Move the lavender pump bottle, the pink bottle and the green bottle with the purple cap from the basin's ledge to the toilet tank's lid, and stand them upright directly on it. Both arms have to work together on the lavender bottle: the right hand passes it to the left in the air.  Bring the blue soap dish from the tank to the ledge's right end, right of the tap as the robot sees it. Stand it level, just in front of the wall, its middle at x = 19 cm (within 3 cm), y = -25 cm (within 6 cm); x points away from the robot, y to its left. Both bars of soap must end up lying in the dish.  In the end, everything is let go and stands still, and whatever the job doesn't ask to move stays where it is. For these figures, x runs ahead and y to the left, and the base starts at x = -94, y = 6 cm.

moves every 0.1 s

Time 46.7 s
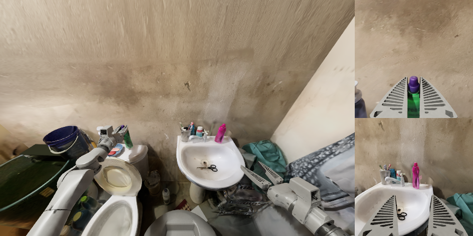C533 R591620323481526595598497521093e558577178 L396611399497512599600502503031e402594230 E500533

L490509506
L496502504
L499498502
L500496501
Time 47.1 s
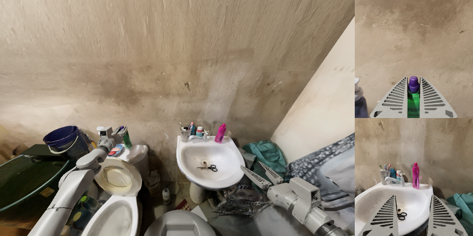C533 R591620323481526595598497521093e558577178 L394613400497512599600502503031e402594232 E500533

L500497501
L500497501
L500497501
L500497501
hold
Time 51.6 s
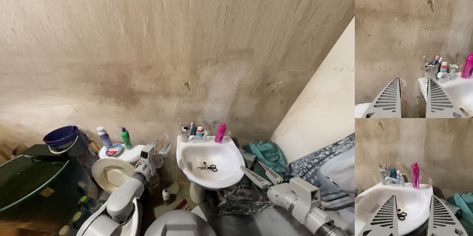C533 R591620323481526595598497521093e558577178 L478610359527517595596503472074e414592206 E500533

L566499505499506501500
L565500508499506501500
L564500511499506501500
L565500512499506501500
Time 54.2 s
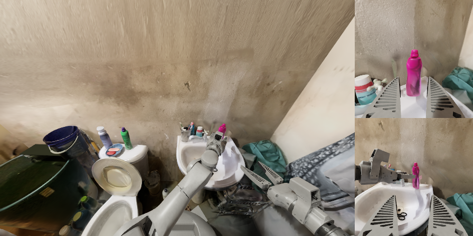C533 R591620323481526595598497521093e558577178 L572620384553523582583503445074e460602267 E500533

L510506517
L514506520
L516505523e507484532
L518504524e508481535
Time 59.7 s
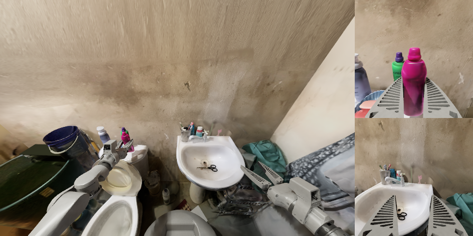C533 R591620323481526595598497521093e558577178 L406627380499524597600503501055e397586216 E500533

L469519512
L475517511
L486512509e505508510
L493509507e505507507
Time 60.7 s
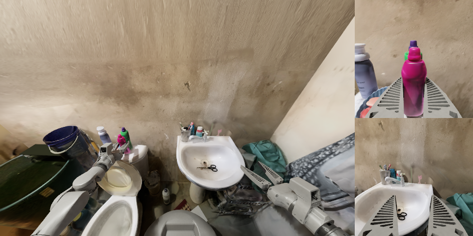C533 R591620323481526595598497521093e558577178 L396636384498523597600503502055e398588221 E500533

L503497501
L502498501
hold
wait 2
L501503500
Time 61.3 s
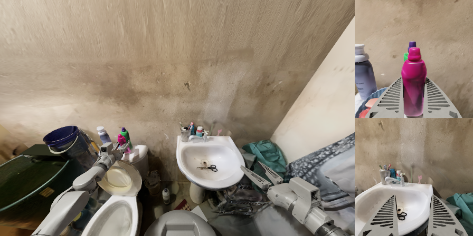C533 R591620323481526595598497521093e558577178 L396635384498523597600503501055e398588221 E500533

L501507500
L499510500
L498509500
L499507500
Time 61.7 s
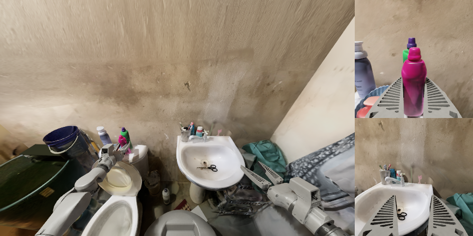C533 R591620323481526595598497521093e558577178 L397638384498523597600503501055e398589222 E500533

L499506500
L499504500
L499502499
L499502499500499500523
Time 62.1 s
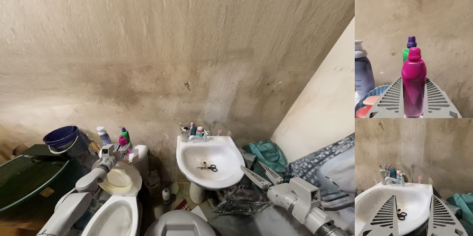C533 R591620323481526595598497521093e558577178 L397639384498522597600503501058e399590223 E500533

L499502499500499500523
L499503499499499500515
L498502499
L499502499
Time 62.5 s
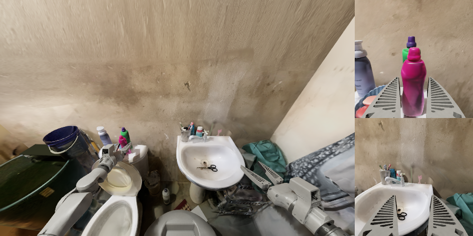C533 R591620323481526595598497521093e558577178 L397639384498522597600503502076e399590222 E500533

L499502499
L499502499
L499502499
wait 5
L500498493
L500496486
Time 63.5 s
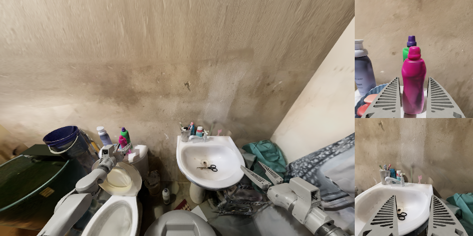C533 R591620323481526595598497521093e558577178 L397639382498523597600503502076e399589220 E500533

L500493476
L501491468
L493490461496501504495
L485488458492502509495
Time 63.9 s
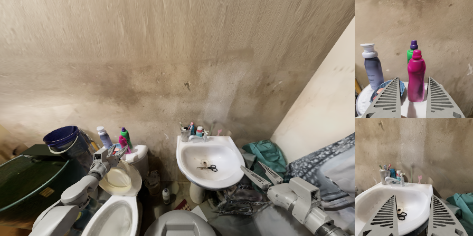C533 R591620323481526595598497521093e558577178 L394634370497526597600506502072e396582211 E500533

L476493468485504515490
L472499479480505519490
L477504492479506521490
L485508499479507522490
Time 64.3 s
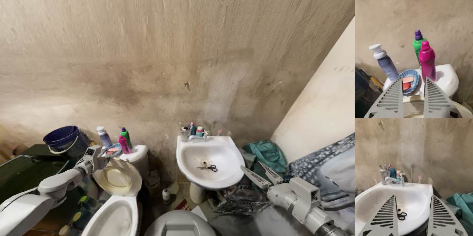C533 R591620323481526595598497521093e558577178 L384635363493549587595531491056e385568211 E500533

L493511507481506520490
L499510514483505519490e481490552
L505510516486504516490e487496553
L503503520490504514490
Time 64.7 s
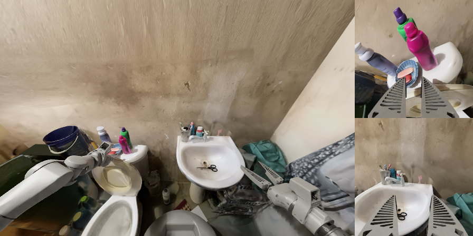C533 R591620323481526595598497521093e558577178 L385643366484566573584548475038e378563229 E500533

L504501518493503510490
L501499516495502508490
L500497511498501505494
L498494508
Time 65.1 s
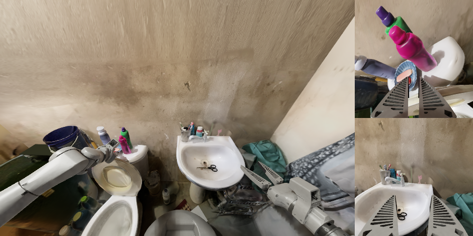C533 R591620323481526595598497521093e558577178 L386644370480570569579553469026e377562240 E500533

L499497503
hold
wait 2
L498504504500499500500
L497509507
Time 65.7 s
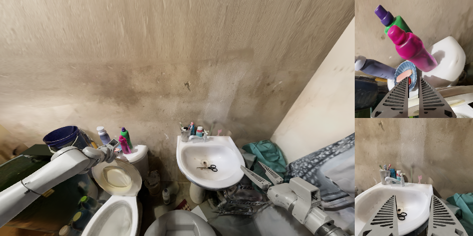C533 R591620323481526595598497521093e558577178 L386646370479570568579553469026e377563242 E500533

L496513511500497500500
L496514515501497500500
L494514518501497500500
L493513520
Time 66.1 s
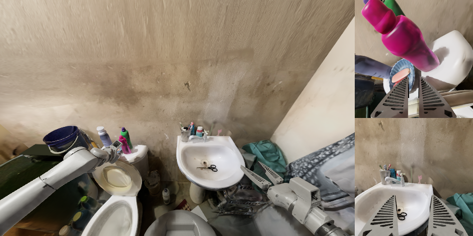C533 R591620323481526595598497521093e558577178 L384654374476571566580553472026e379567247 E500533

L494509520
L495507518
L497505513
L499503510
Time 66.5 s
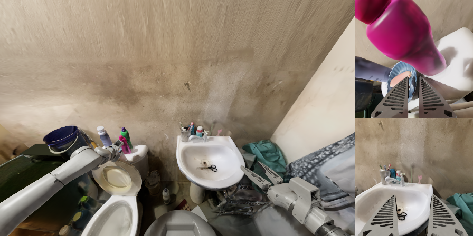C533 R591620323481526595598497521093e558577178 L382658379476570567580554473026e380569251 E500533

L501501506501500500492
L501499504500500500492
L501498503500500500486e498496503
L500499501500500500489
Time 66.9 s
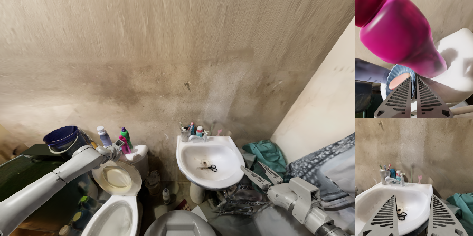C533 R591620323481526595598497521093e558577178 L383658380476571567580554472009e380569253 E500533

L499498501501500500492
L500498502501500500494
L500499501501500500495
L500499501500500500495
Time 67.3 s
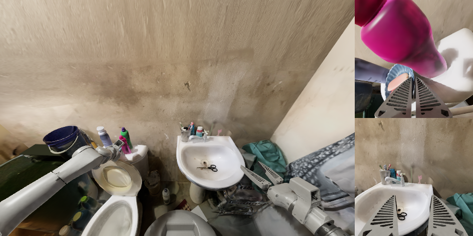C533 R591620323481526595598497521093e558577178 L383658380476570567580554473006e380568253 E500533

hold
hold
L500501499
L500501499
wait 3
L501495498
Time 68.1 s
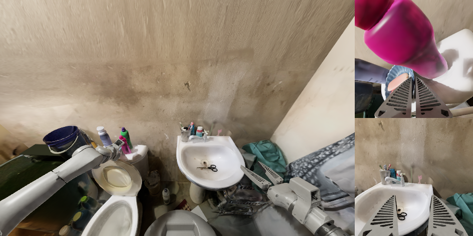C533 R591620323481526595598497521093e558577178 L382658381476570567580554473006e380568253 E500533

L501489497
L500478497
L500472495
L501463493
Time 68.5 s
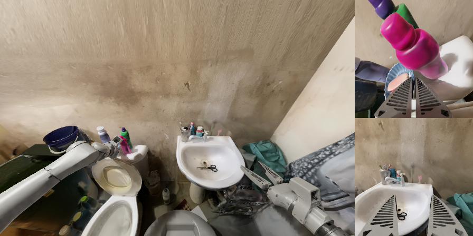C533 R591620323481526595598497521093e558577178 L383648379476570567580553473006e378565251 E500533

L502458491
L509461477500502501495
L516467463500503501495
L527486446499505500495e495486457
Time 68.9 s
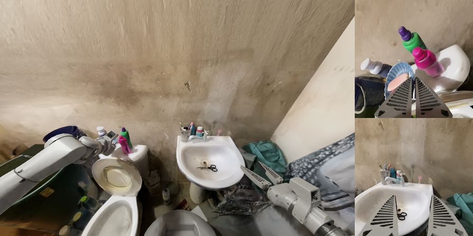C533 R591620323481526595598497521093e558577178 L386631370477569569579554473006e376561242 E500533

L533498438498505500495e497487451
L546505444497508500495
L555504454498510500495
L562501472499512500495
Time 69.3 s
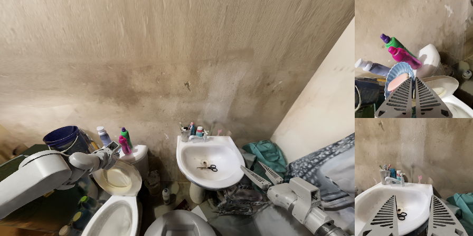C533 R591620323481526595598497521093e558577178 L405631351485570570575554463006e376558230 E500533

L564499486500512500495
L566496498500513500495e498499528
L565492505502513500495e498500538
L563489510503513501495
